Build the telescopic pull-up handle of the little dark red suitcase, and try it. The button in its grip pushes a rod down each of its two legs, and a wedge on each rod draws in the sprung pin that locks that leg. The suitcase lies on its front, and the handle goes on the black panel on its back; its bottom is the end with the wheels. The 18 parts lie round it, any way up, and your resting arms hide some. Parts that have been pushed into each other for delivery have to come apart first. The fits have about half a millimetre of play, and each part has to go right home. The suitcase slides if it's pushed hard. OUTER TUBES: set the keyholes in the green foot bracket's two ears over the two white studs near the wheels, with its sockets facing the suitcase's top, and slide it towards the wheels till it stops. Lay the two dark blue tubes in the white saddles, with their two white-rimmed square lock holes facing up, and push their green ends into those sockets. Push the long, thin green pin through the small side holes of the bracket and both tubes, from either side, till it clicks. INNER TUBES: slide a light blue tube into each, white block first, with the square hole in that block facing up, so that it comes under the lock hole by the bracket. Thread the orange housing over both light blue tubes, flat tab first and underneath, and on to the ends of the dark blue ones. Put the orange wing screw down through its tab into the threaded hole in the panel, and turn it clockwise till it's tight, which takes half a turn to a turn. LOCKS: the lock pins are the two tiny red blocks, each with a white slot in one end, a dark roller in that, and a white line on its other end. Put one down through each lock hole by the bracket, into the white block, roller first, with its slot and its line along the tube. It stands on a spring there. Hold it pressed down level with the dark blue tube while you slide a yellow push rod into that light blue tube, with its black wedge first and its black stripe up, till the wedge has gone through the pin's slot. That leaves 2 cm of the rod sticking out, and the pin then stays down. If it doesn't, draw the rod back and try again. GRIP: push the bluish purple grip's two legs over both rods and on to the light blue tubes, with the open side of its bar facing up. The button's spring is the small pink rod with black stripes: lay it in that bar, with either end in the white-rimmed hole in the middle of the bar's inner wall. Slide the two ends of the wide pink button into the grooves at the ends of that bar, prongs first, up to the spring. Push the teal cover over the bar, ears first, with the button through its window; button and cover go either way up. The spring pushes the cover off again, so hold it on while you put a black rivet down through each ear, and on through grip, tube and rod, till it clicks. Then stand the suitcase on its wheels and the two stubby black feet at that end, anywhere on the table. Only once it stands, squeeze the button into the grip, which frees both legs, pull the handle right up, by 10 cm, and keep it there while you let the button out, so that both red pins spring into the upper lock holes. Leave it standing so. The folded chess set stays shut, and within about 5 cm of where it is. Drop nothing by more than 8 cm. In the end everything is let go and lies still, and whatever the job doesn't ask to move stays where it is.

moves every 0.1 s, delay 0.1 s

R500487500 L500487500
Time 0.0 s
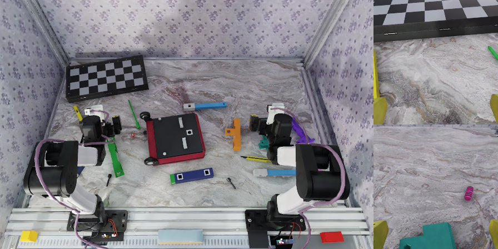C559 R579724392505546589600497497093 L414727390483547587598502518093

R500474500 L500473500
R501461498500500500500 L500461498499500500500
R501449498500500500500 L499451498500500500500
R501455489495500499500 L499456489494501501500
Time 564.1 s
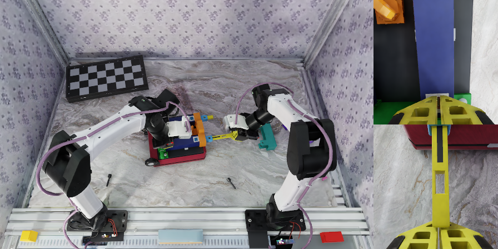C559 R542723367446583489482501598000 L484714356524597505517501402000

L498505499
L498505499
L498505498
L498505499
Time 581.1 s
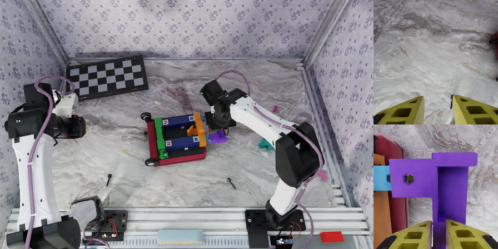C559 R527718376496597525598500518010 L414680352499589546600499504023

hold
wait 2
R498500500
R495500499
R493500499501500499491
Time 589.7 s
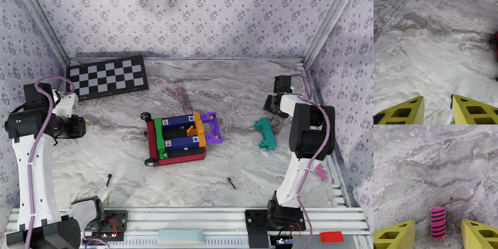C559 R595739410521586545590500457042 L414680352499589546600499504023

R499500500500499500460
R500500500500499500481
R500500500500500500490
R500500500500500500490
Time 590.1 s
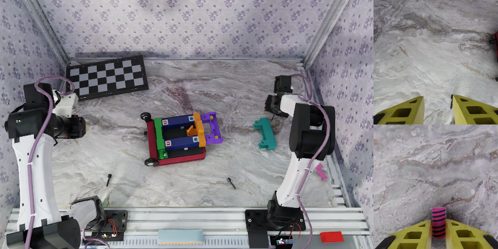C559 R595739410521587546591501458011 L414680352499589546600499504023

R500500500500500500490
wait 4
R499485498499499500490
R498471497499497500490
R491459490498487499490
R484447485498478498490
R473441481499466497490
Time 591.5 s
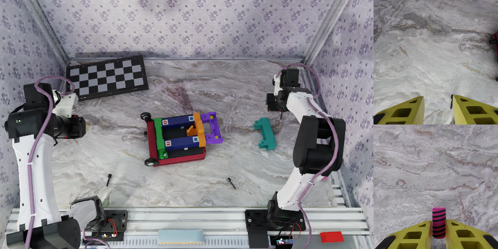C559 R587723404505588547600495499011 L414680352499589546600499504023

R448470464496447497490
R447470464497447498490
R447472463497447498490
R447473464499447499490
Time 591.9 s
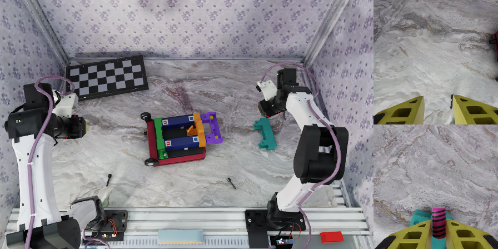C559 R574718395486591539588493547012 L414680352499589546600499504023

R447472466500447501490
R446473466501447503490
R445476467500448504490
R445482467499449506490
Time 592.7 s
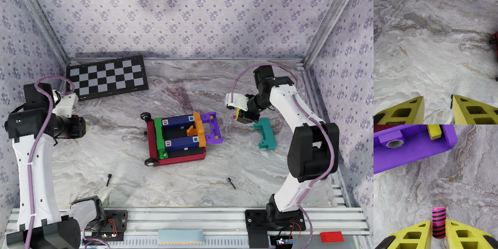C559 R543714382458590507506495600012 L414680352499589546600499504023

R466499481493474507490
R471498483494483506490
R474498484494489505490
R477498483494494504490
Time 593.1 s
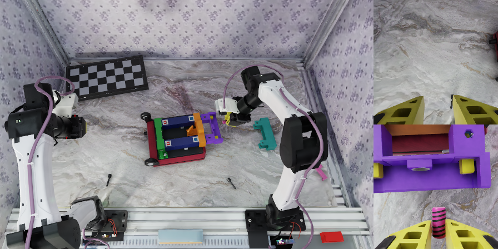C559 R536717380454589497487496599012 L414680352499589546600499504023

R478498485495496504490
R483498487495498503490
R487498489495499503490
R491498489494500503490
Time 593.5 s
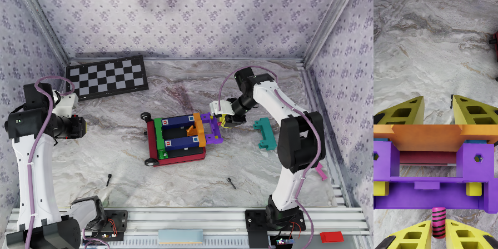C559 R532717379454588496482495598012 L414680352499589546600499504023

R493498489494501502490
R493498489494501502490
R493498488494501502490
R494499489494500502490
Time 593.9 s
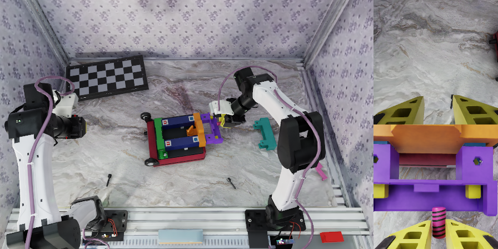C559 R531716378453588495482496598012 L414680352499589546600499504023

R496499490495500501490
R499500492495500500490
R501500494497500500490
R501500497
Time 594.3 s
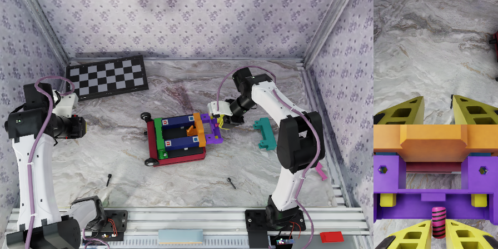C559 R530716376452587492482500598011 L414680352499589546600499504023

hold
hold
hold
hold
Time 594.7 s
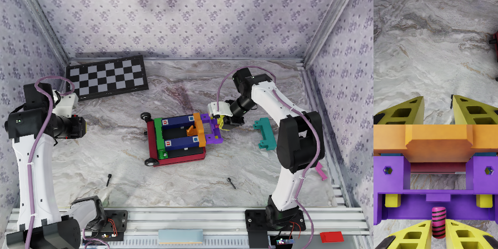C559 R530716376452587491482501598012 L414680352499589546600499504023

hold
R500501501
R499503501
R498504500
R497505500
R497505500
R497504502
R498503503
R498503503
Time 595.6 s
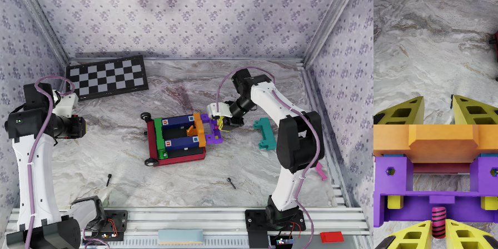C559 R530717375452587490482501598012 L414680352499589546600499504023

R498503503
R498503503
R498502503
R499501503
R499501502
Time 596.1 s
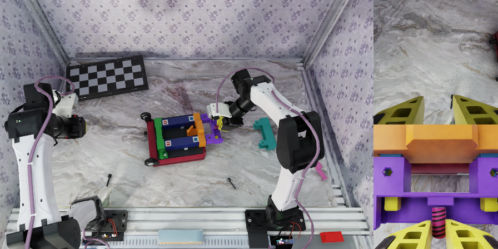C559 R529718375452587491482500598012 L414680352499589546600499504023

R500500501
hold
hold
hold
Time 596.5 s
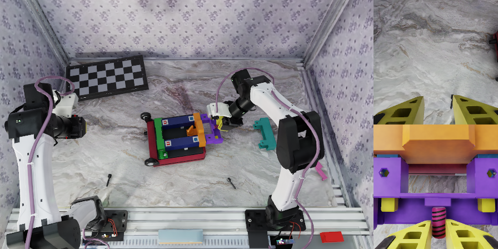C559 R529718376451587491482500598012 L414680352499589546600499504023

R499500499
R498501499
R497501498
R497501499
R497500499
R496499500
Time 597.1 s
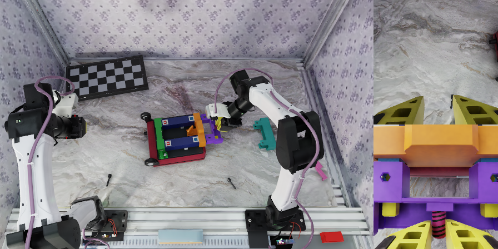C559 R528718375451587491482500598012 L414680352499589546600499504023

R495499500
R494499500
R494499500
R494499500
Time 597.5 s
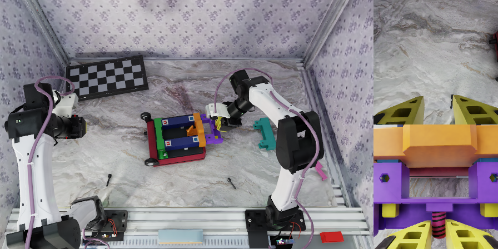C559 R528718375452587491483501599012 L414680352499589546600499504023

R495499500
R495499500
R495499500
R495499499
R495499499
R496499499
R496499498
R496499498
R495499498
R496499498
R496499498
R497499499
R499498499
R498498499
R496497499
R495497499
R494497499
R494497500
R494497500
R494497499
R494497499
R495497499
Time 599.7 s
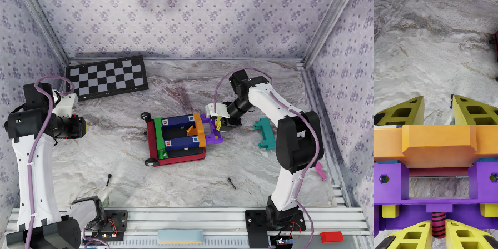C559 R528718375452587491484501599012 L414680352499589546600499504023

R495497499
R495497499
R494497499
R494497499
R495497499
R495497499
R495497499
R494497499
R497498500
R499498501
R500498501
R501498501
R501498502
R501498502
R500498501
R500498501
R501498501
R501498501
R500498501
R500498501
R500498501
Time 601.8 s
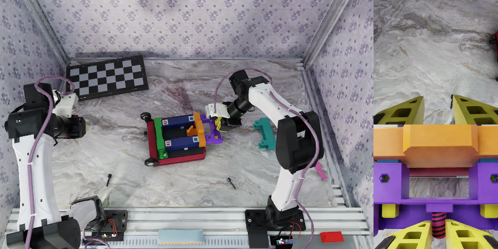C559 R528718375452587491483501598012 L414680352499589546600499504023

R500498501
R500498501
R500498501
R500498501
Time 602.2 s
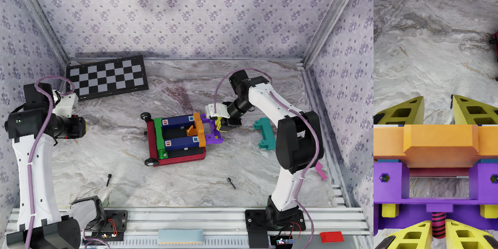C559 R528718375452587491482500598012 L414680352499589546600499504023

R499500501
R499501500
R498501500
R496502499
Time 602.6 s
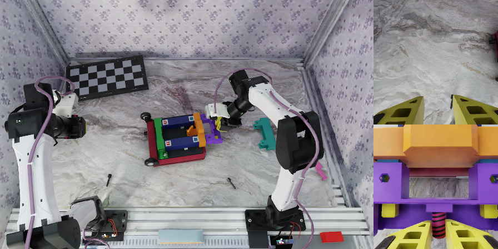C559 R528718375452587491482500598012 L414680352499589546600499504024

R495502499
R494502499
R493502499
R492502498
R492502498
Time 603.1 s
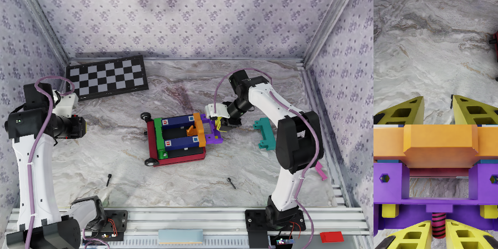C559 R528718375452587491482500598012 L414680352499589546600499504024

R492502498
R492502497
R492502497
R493502497
R493502497
R492502497
R493502497
R493502497
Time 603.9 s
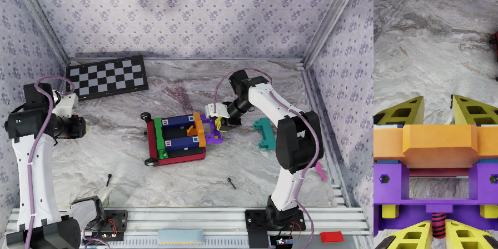C559 R528718375452587491483501599012 L414680352499589546600499504024

R493502497
R493502497
R493502497
R493502497
R495501498
R497500499
R498500499
R499499500
R498497500
R496496500
R495496500
R493496500
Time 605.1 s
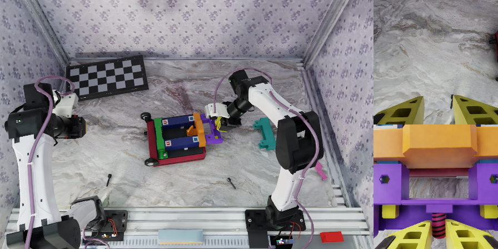C559 R528718375452587491483501599012 L414680352499589546600499504024

R494496500
R494496500
R494496500
R494496500
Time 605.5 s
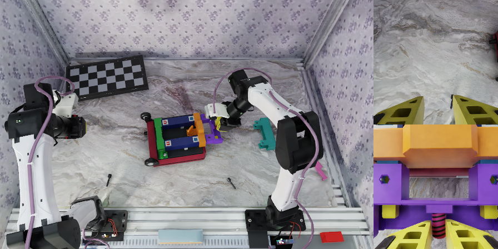C559 R528718375453588491482500598012 L414680352499589546600499504024

R494496500
R494497500
R498498501
R498498501
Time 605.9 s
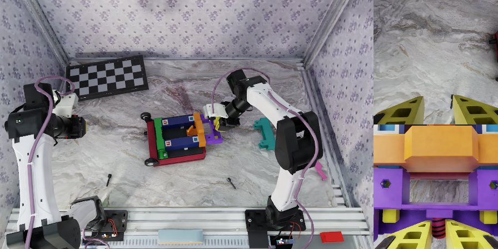C559 R527718375453588491482500598012 L414680352499589546600499504024

R498498500
R498498500
R498498500
R498498500
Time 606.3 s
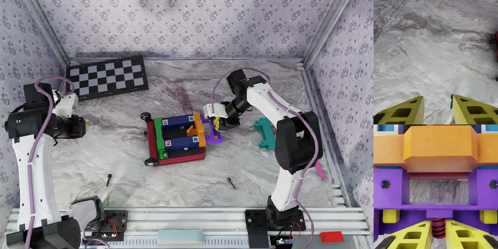C559 R527718375453588491482500598012 L414680352499589546600499504024

R499498500
R499498500
R499498500
R499498500
R499498500500500501514
R499498500500500501511
R499498500500500501508
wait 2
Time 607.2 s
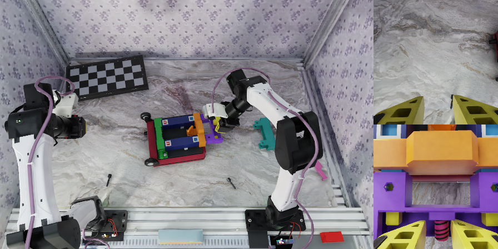C559 R526717375452587490482501598022 L414680352499589546600499504024

hold
R506487502500501500500
R512473502500502500500
R527469501498509499522
R545475494494516495522
R573489484488528491512
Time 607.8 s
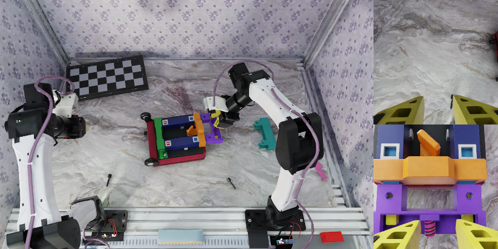C559 R526709377446584494485498599037 L414680352499589546600499504024

R588497479485537489500
R596507470482541488500
R597514465480543487500
R596520461480542485500
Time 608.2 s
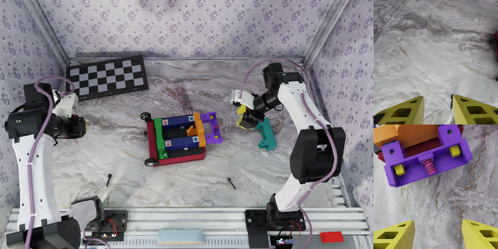C559 R549704376446584506520506598043 L414680352499589546600499504024

R595524458480541483500
R595527455480538481500
R594529454480536479500
R593533452480533476500
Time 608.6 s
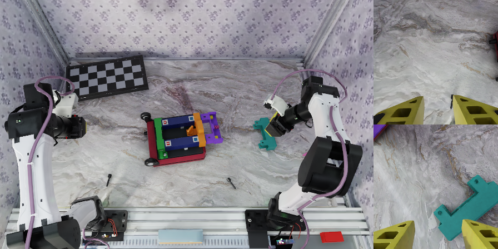C559 R576708369456588516560515579043 L414680352499589546600499504024

R592535451479530474500
R587535455480523473500
R584534460481519471500
R571535466481513474500
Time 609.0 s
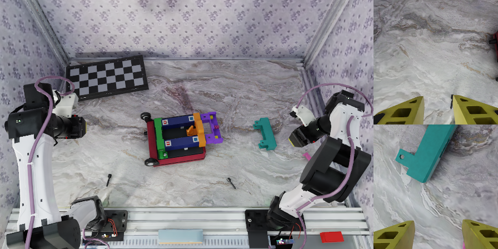C559 R601714361476596517583511555043 L414680352499589546600499504024

R561539468480509477500
R544540472482506483500
R531539474484504487500
R521529475487503489500
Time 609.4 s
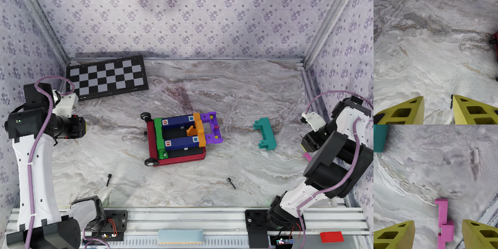C559 R614722359491599511588502548043 L414680352499589546600499504024

R518521477488503491500
R516515477488503492500
R515513477488503492500
R514513476488503493500
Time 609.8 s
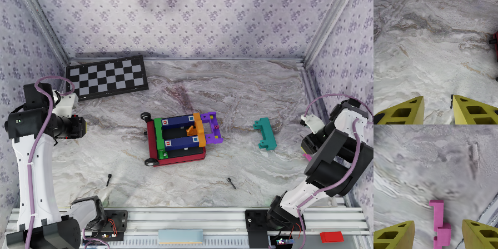C559 R615725359494599511588500548043 L414680352499589546600499504024

R513513476488503493500
R512512477488502494500
R511509481490502494500
R509504487493501495500
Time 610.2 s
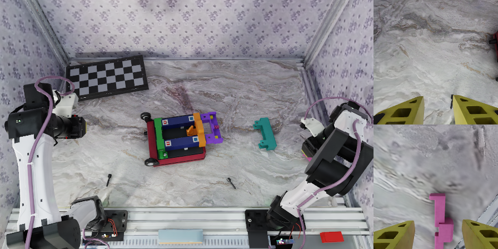C559 R617728355496600505589501546043 L414680352499589546600499504024

R506501491495500496500
R504500495497500497500
R502500497
R500500498
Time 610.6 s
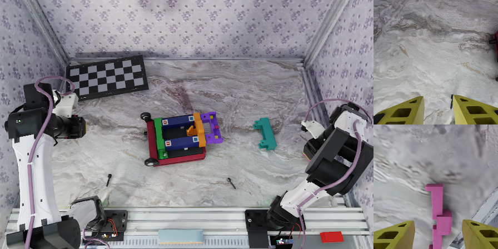C559 R619728353500600501589500546043 L414680352499589546600499504024

hold
hold
R498500499
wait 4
R499509500
R498520500
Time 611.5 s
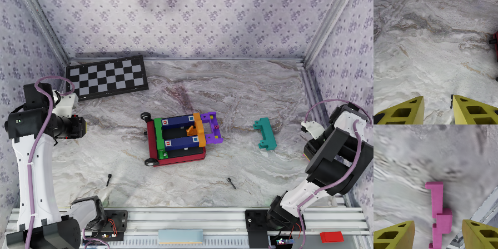C559 R619729353500600500589500546043 L414680352499589546600499504024

R499524501
R503523506
R505520510503500498500
R506518511503500497500
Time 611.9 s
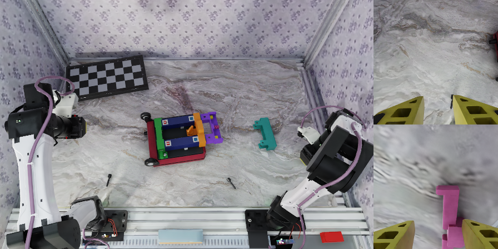C559 R617736350498600497589503546043 L414680352499589546600499504024

R505513509503500497500
R505507508503500497500
R505503508503500498500
R505501508503500498500
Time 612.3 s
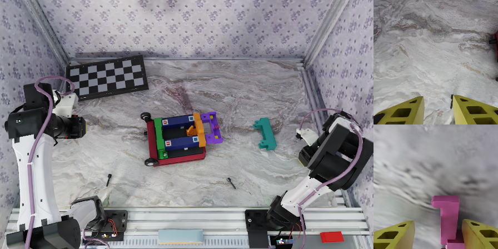C559 R617739351498600498589503545043 L414680352499589546600499504024

R504501507
R503501507
R503501506
R502501504
